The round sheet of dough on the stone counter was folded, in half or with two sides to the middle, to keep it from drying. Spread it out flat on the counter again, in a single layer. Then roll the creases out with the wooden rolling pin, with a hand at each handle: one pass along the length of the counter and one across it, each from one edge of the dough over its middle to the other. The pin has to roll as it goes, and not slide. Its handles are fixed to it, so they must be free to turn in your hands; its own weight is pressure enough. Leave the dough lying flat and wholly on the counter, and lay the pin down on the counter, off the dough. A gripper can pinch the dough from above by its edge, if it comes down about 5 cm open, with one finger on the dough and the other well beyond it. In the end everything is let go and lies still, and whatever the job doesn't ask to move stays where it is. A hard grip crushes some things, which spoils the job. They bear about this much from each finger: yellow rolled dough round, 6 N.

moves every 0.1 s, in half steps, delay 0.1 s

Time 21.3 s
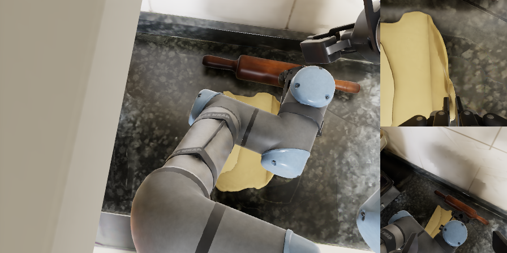C572 R553682343482588545592499539088 L558820347500600501599500489010

L505518496
L503516495
L503516495
L505514496
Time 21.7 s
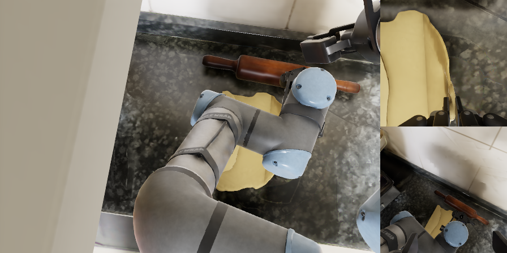C572 R553682343482588545592499539088 L558821347500600501599500489010

L504512498
L504512498
L504512498
L502512497
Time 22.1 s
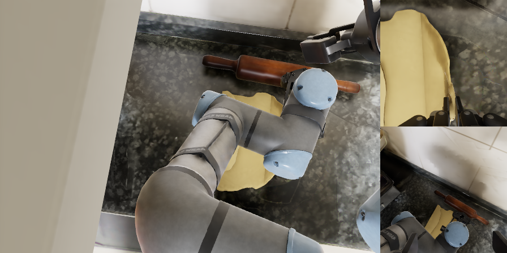C572 R553682343482588545592499539088 L559822347500600501599500489010

L502512497
L502512497
L502512497
L502512497
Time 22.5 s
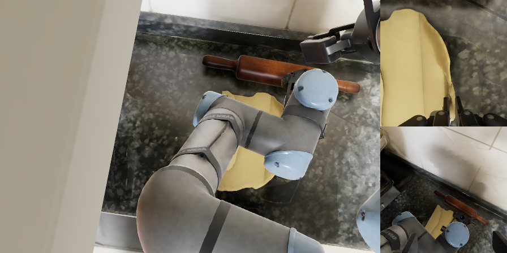C572 R553682343482588545592499539088 L560823347500600501599500489010

L502512497
L502512497
L501510498
L501508498
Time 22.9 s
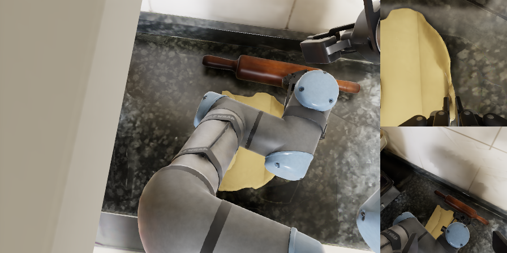C572 R553682343482588545592499539088 L560824347500600501599500489010

L500506497
L500506497
L500506497
L500504497
hold
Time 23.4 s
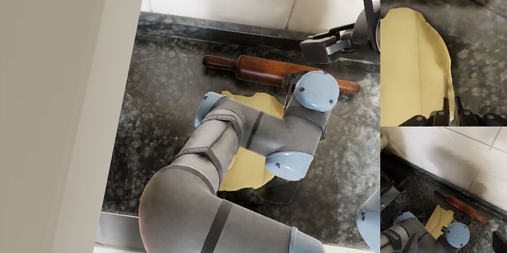C572 R553682343482588545592499539088 L560824347500600500599500489010

hold
hold
hold
L500500500500500500531
L500500500500500500531
